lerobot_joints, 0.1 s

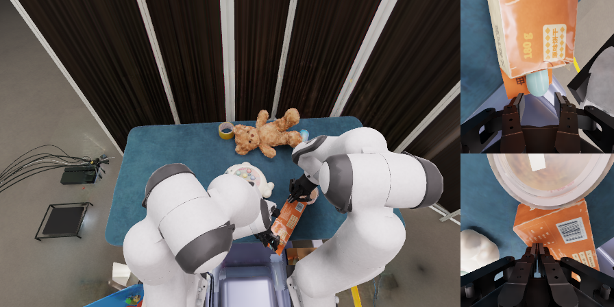R joints 17 6 -23 -153 38 131 -23, 327 -219 71, -25 46 -85, -88 -48 0, 3. L joints -74 9 14 -155 -71 145 -1, 133 -101 50, -42 -31 -85, -50 -70 50, 39. Camera -114 39 1102, 56 1 -83, -2 -100 -3
{"right_j1.pos": 16.6, "right_j2.pos": 6.0, "right_j3.pos": -23.4, "right_j4.pos": -152.6, "right_j5.pos": 37.8, "right_j6.pos": 130.9, "right_j7.pos": -22.9, "right_grip.pos": 3, "left_j1.pos": -73.6, "left_j2.pos": 8.8, "left_j3.pos": 13.8, "left_j4.pos": -154.6, "left_j5.pos": -71.4, "left_j6.pos": 144.6, "left_j7.pos": -0.6, "left_grip.pos": 46}

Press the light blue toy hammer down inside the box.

{"right_j1.pos": 16.6, "right_j2.pos": 6.0, "right_j3.pos": -23.4, "right_j4.pos": -152.6, "right_j5.pos": 37.8, "right_j6.pos": 130.9, "right_j7.pos": -22.9, "right_grip.pos": 3, "left_j1.pos": -70.5, "left_j2.pos": 7.4, "left_j3.pos": 13.6, "left_j4.pos": -158.4, "left_j5.pos": -85.0, "left_j6.pos": 141.2, "left_j7.pos": 15.4, "left_grip.pos": 46}
